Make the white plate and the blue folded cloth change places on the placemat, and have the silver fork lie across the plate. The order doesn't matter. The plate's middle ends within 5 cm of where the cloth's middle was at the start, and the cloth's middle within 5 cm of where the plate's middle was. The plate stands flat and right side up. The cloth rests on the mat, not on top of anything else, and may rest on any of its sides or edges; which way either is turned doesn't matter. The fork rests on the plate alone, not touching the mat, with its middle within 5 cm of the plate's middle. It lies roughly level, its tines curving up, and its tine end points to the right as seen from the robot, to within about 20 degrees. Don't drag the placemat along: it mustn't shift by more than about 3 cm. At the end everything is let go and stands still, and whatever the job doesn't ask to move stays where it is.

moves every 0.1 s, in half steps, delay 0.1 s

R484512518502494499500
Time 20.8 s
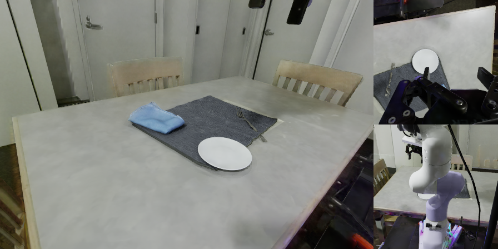C529 R533501332488599489415484450088e641405283

R468526540503490497500
R456536554503488497500
R456534554503486497500
R461526547503486497500
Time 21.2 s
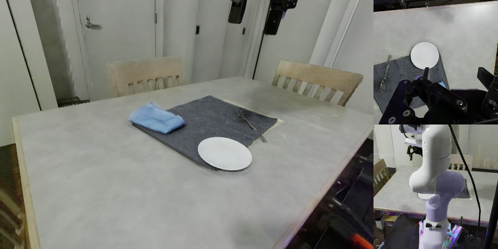C529 R526507341490599491419487442088e631403291

R460528546503488497500
R458532550503488497500
R458532550504488499500
R460528549504488499500
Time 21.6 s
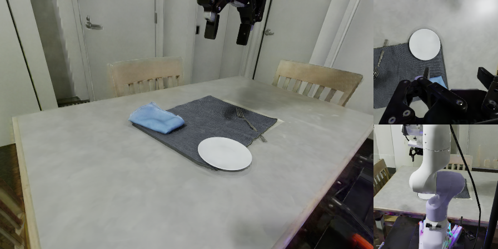C529 R519513349493599492424489436088e622404300

R461528547503486497500
R460530549503486497500
R458532550503488497500
R461532550503488497500
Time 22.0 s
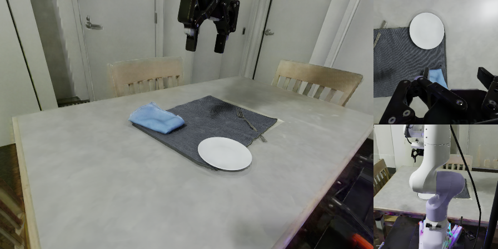C529 R510520360495600494431492428088e610407311

R461532547503488497500
R460532549503488497500
R461532547503486497500
R461534547503486497500
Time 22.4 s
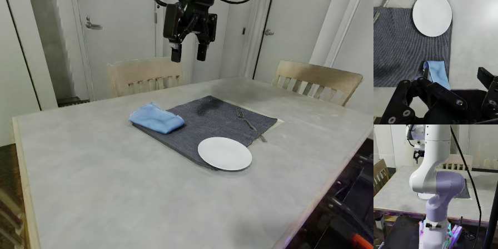C529 R503526369497600495437494422088e602412319

R463534546503488497500
R462536545503488497500
R462538545503486497500
R463540543503486497500
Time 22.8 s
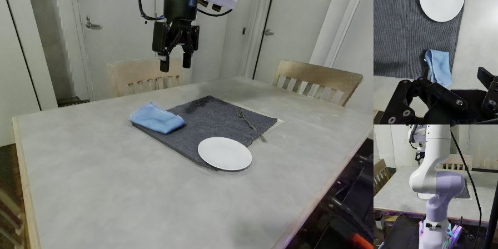C529 R495535379498600497446497416088e592420328

R465542542503488497500
R479524525503494497500
R483522520502496499500
R484522518502494499500
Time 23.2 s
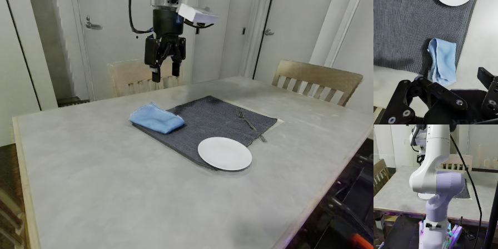C529 R490541385500600499451499413088e586427334

R481532524502494499500
R487522516
R492512506
R495512504
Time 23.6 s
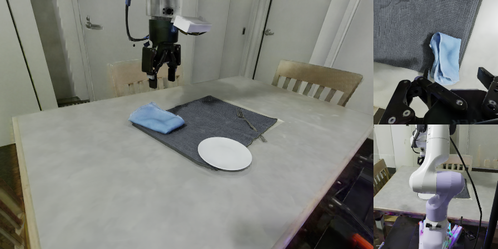C529 R487546388500600499453499412088e583431336

R498520507
R494518508
R494512508
R494512505
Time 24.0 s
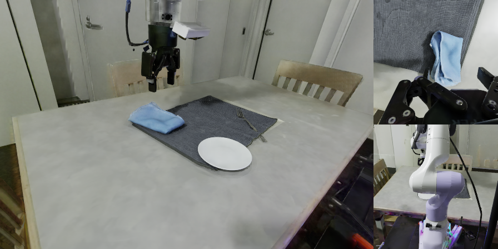C529 R486549389500600499453499412088e582433337

R495516507
R494514505
R495506504
hold
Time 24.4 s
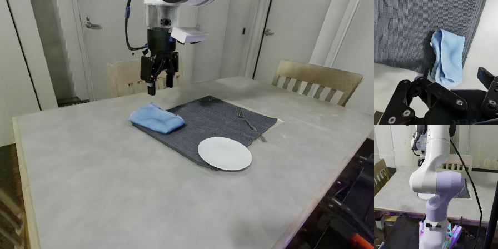C529 R486552390500600499453499412088e581435338

hold
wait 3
R494522499500496500500
R489542499500492500500
R489560499
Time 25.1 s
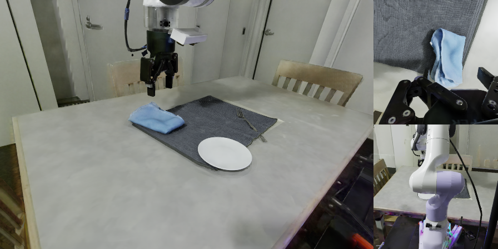C529 R485556390500600499456500410088e579437339

R494556502
R500550503
R498550501
R497556500
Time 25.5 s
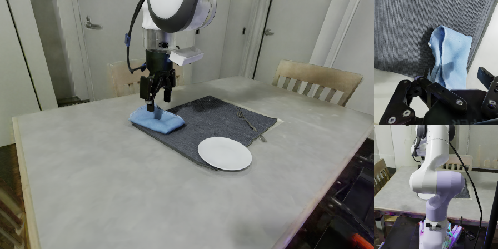C529 R485567390500600499456500410088e576443341

R496556501
R497542503
R498532501
R498518501
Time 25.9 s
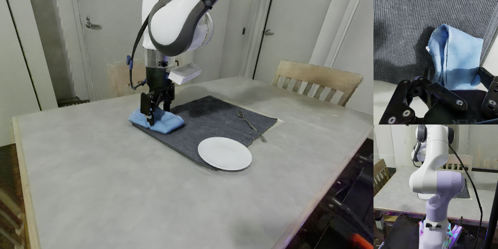C529 R484576390500600499456500410088e574448342

R497512500
R498506501500502500460
R500502500500502500460
R500500500500500500460
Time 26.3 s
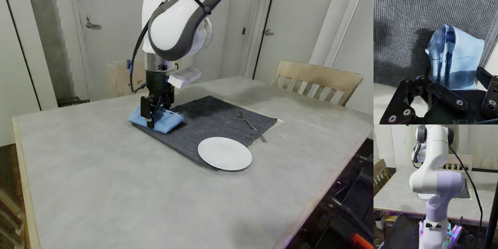C529 R484578390500600499456500410080e573449343

R500496500500500500460
R500494500500500500460
R500492500500500500460
R502490499500500500460
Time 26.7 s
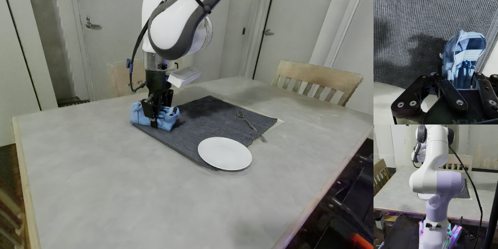C529 R484577390500600500456500410039e573449343

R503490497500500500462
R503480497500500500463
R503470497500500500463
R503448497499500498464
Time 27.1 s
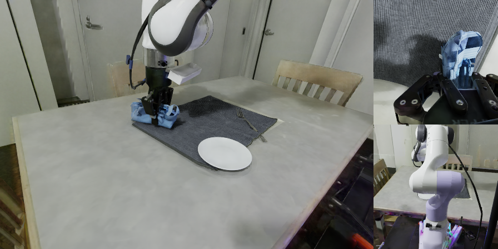C529 R484574390500600500456500410036e574447342

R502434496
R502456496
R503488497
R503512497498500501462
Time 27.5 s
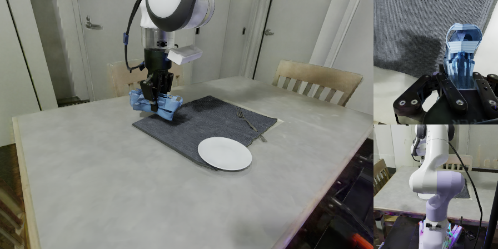C529 R484565390501600500456501410036e576442340

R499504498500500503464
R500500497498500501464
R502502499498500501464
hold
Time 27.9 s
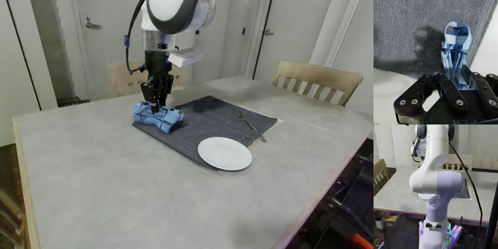C529 R484565390500600500456500410034e576442340

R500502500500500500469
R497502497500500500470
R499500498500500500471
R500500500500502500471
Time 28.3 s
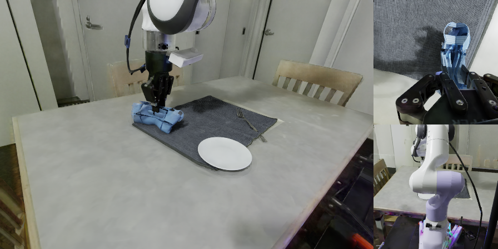C529 R484565390500600500457500410029e576442341

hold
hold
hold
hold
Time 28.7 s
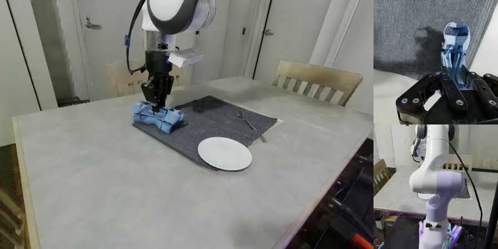C529 R484565390500600500456500410029e576442341

hold
hold
hold
hold
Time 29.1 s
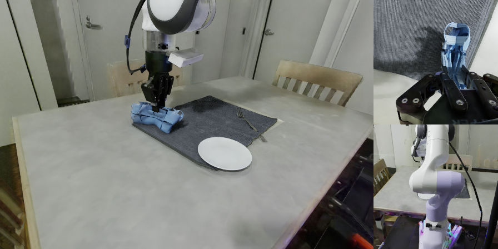C529 R484565390500600500456500410029e576442341

hold
hold
hold
hold
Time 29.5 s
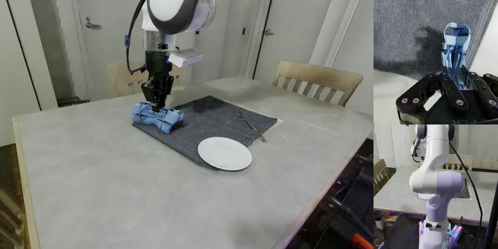C529 R484565390500600500456500410028e576441340

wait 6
R501498473500502500490
R504494448500506500490
R504494427500508500490
R505492431500508500490
R507492442500508500490
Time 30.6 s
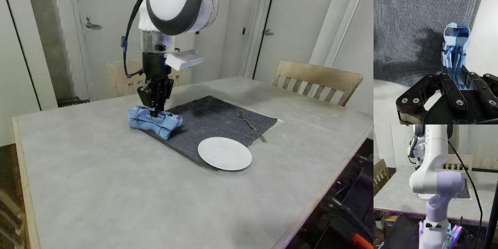C529 R484565379500600499452500412028e577438336

R508492441500508500490
R505496437501508502490
R505496437501508502490
R506498438502508499490
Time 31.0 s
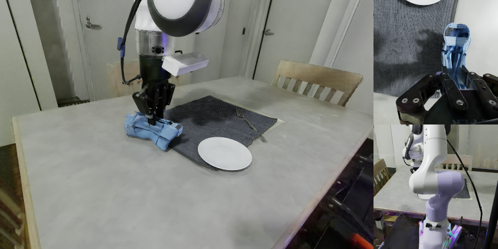C529 R485564364500600500446499416028e577433330

R507498440502508499490
R504498439500508500490
R506498438501508502490
R507498440500508500490
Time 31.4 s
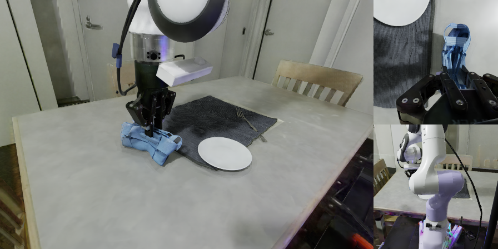C529 R486565351500600500441500419028e577430325

R505498437500508500490
R504502439500508500490
R504504439501508502490
R505520447
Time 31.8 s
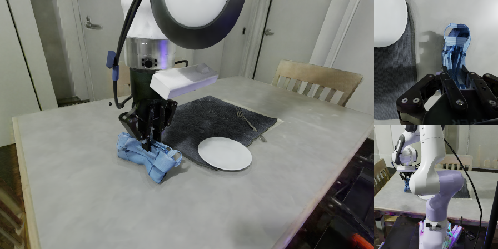C529 R486566338500600499436499423028e577428320

R506534456
R506540479
R507548484
R510552487497500497540
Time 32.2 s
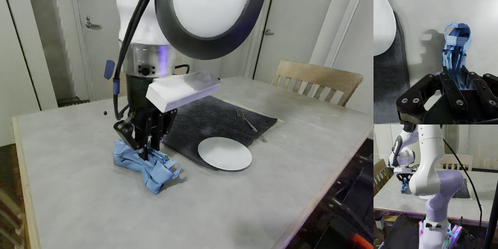C529 R486566335499600501435500424028e577427318

R512554490497500497540
R520556499497500497540
R522550508499500498540
R514528507500500500540
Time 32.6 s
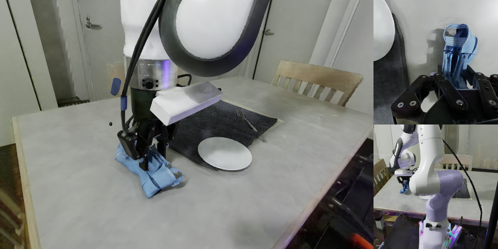C529 R488573335500600500435500424051e575429319

R512508508500500500532
R511504507500498500523
R511504514500498500514
R509502514500498500505
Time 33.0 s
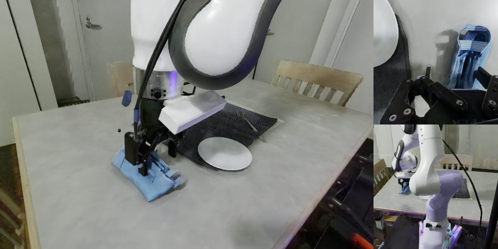C529 R491576337500600500435500424086e574430320

R506500508
R508500506
R509500508
R512500511
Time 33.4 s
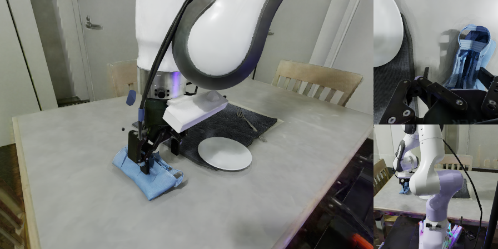C529 R492576339500600500435500424088e575430321

R508500506
R504500502
hold
hold
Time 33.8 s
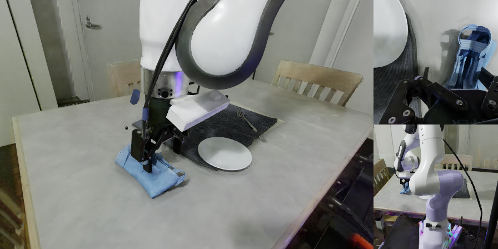C529 R493576340500600500435500424088e575430322

hold
hold
R507458496
R511418491
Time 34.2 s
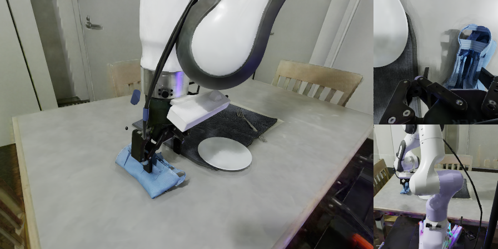C529 R493575340500600500435500424088e578428321

R529408491
R543432493
R558478501
R560492507
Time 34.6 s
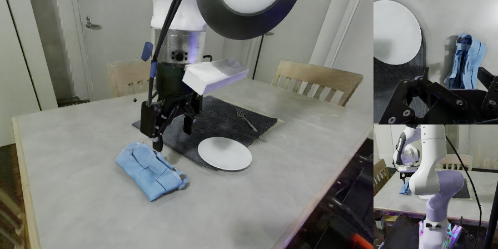C529 R502560339501600500435501424088e587419318

R562500506
R561502504498498501500
R561504504
R560502507500496503500
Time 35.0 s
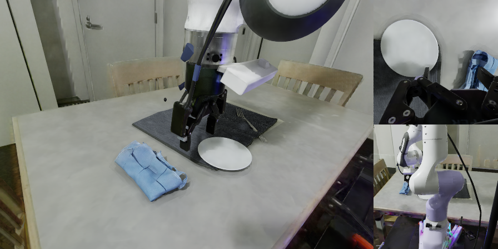C529 R513561340501600500436500423088e593415317

R560502507
R562504506
R560506507500498500500
R559508508
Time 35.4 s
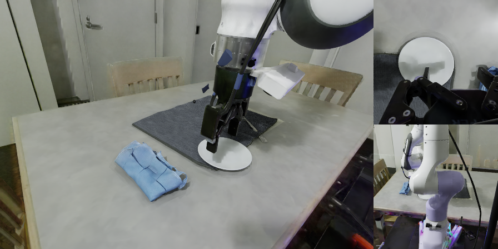C529 R529563342501600500438500422088e600411315

R555510509
R545510507500498503500
R535508505
R515502503
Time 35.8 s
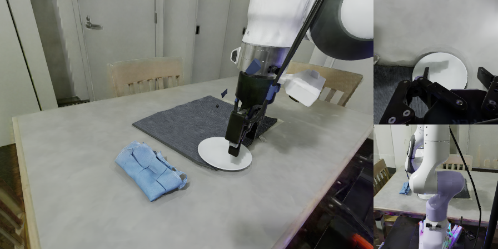C529 R539565343500600500439500421088e603410315

R513502503
R513506503
R518508503
R512506505
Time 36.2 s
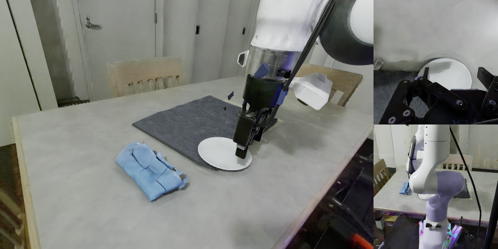C529 R542567343500600500439500421088e604410315

R509504505
R509504505
R511504504
R508504504
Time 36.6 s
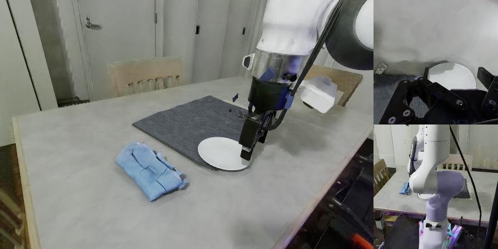C529 R545567344500600500439500421088e604410315

R504500505
hold
R497498503
R497498503
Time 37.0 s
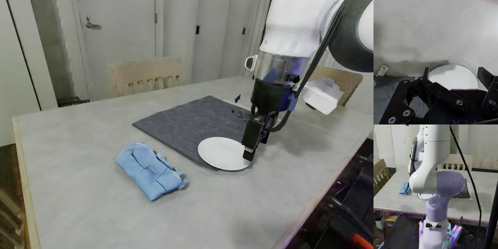C529 R546568344500600500439500421088e604410316

hold
hold
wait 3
R503520495
R508538488
